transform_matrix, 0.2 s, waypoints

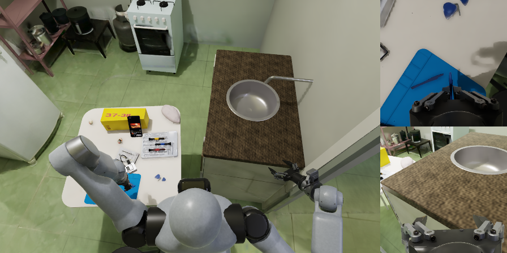R 294 -435 242, 74 34 -58, 41 -91 -1, 90. L 258 360 59, 0 0 -100, -87 -49 0, 7. Camera -110 8 1317, 52 -1 -85, -4 -100 -2
right matrix: 0.533 0.408 0.741 0.294 0.225 -0.913 0.340 -0.435 0.816 -0.015 -0.578 0.242; gripper: 0.090
left matrix: 0.492 -0.871 -0.001 0.258 -0.871 -0.492 -0.004 0.360 0.003 0.003 -1.000 0.059; gripper: 0.007

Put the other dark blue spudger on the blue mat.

left matrix: 0.423 -0.906 0.000 0.248 -0.906 -0.423 -0.004 0.376 0.004 0.002 -1.000 0.052; gripper: 0.000
